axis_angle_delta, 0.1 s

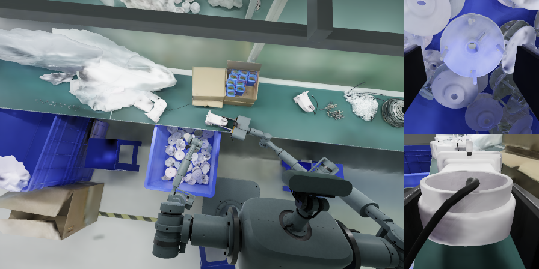R 509 191 466, 24 96 -13, 97 -24 0, 56. L 355 388 206, -1 0 -100, 76 65 0, 69. Camera 220 294 1560, 17 2 -99, 11 -99 0

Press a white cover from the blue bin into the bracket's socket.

right position: 0.0 0.0 -0.3; rotation: -1.00 -0.01 0.02 0.4; gripper: 1.6
left position: 0.1 -0.1 -0.5; rotation: -0.01 0.00 1.00 0.8; gripper: 8.8
